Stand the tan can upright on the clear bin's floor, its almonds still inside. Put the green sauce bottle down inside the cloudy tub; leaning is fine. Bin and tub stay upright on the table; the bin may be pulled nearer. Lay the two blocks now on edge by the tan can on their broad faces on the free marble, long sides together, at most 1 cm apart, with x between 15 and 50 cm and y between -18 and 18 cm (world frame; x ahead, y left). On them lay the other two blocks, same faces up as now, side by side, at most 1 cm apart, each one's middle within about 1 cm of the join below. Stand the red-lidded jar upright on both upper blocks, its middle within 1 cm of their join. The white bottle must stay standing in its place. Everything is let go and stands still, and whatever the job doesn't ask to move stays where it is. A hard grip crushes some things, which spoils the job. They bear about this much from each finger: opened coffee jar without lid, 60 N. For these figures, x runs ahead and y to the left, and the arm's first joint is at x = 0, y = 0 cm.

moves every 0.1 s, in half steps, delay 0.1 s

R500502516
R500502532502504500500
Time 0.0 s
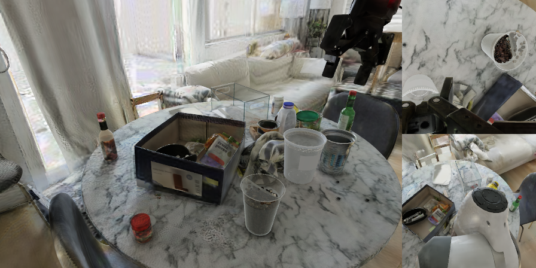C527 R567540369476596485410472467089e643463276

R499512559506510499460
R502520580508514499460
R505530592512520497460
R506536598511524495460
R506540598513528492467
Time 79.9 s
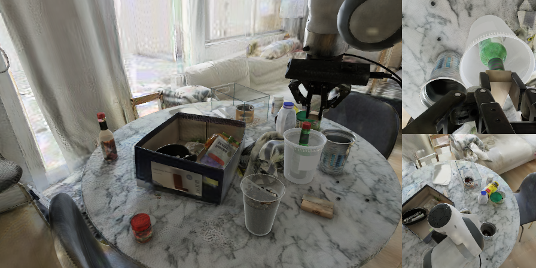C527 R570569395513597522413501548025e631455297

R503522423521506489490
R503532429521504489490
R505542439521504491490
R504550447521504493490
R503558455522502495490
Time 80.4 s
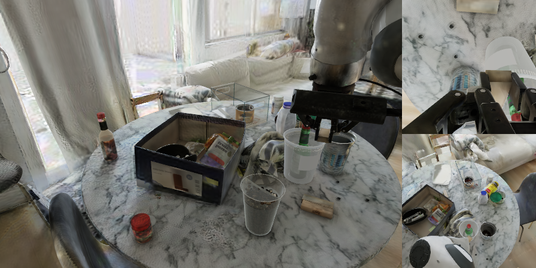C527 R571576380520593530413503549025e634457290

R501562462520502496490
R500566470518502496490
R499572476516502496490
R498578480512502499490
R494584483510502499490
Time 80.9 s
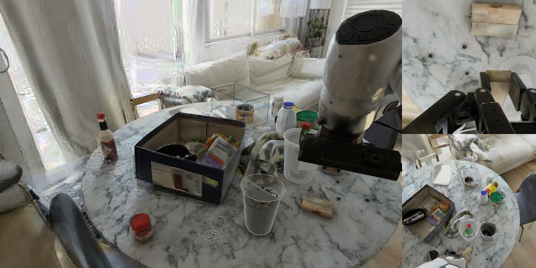C527 R574591369524589539413502549025e628456290

R492588485506504499490
R488588487
R483568494
R480562500
R475552507
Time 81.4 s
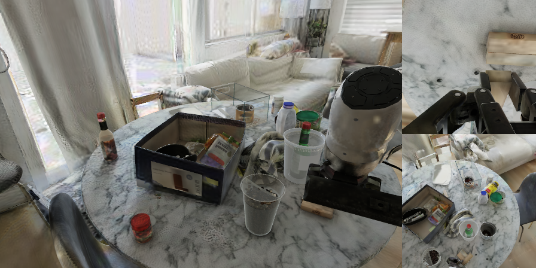C527 R577605364527587541414503550025e617455299

R471548512
R469544512
R469536514
R469530514
R470526516503500506490
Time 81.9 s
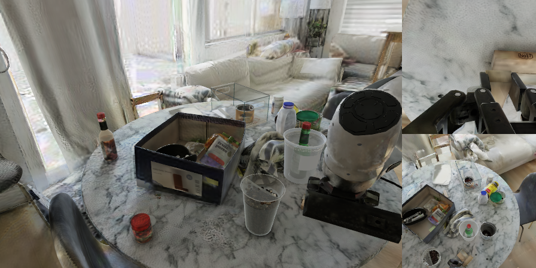C527 R577612363527587541414503550025e610455308

R470526516503500506490
R472526518503500506490
R472526518
R472522518
R474516517
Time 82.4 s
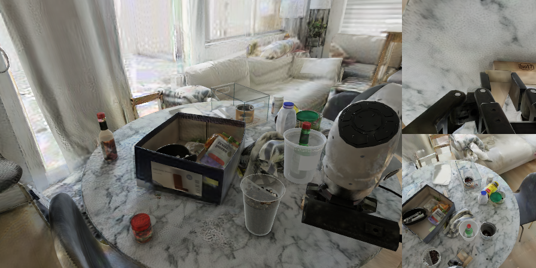C527 R577616363526587541413503550025e607456313

R474510519
R474506521
R476504521
R476504521
R482504516
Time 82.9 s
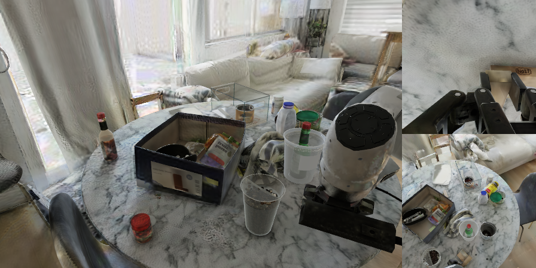C527 R575616364525587542413501550025e605457316

R487504510
R495502505
hold
hold
R504498500
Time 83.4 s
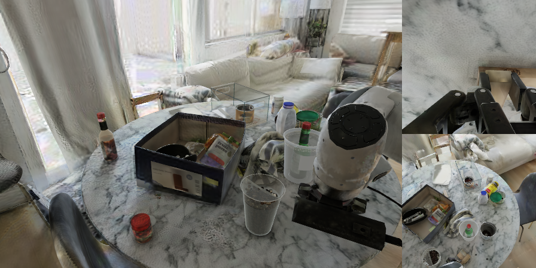C527 R573617365525588541414500550025e604457318

R504496501
R502498500
R502498500
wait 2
R504504501
R506512503500502500490
R506512503500502500520
R504512501498502500520
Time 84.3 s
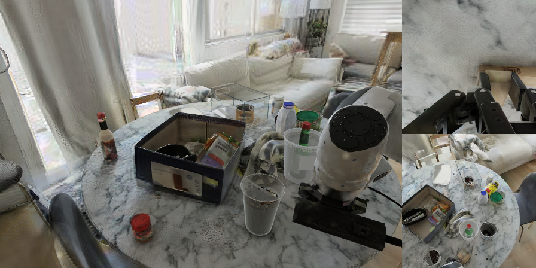C527 R574617366525587543414500550025e604457319

R502510502498502500520
R500506502498502500511
R498506502
R498506502
R498482502
